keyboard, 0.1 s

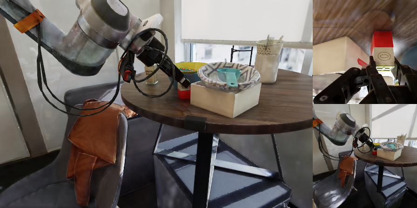R 76 157 560, 69 71 15, -21 1 98, 30. Camera 209, -2 37 93, 100 5 0

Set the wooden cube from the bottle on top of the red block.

> x25
